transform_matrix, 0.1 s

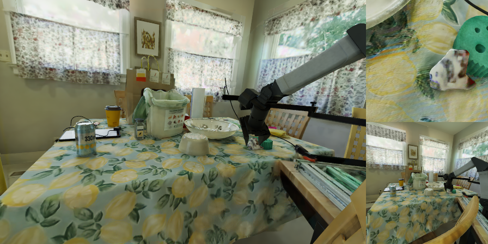R 224 -338 55, -7 -63 -77, -99 -7 15, 53. Camera 445 349 276, 14 -97 -22, -99 -16 7
matrix: 0.143 -0.987 -0.074 0.224 -0.773 -0.065 -0.631 -0.338 0.618 0.147 -0.773 0.055; gripper: 0.053

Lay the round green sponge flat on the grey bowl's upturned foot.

matrix: -0.222 -0.955 -0.195 0.203 -0.754 0.295 -0.587 -0.363 0.618 0.017 -0.786 0.064; gripper: 0.052
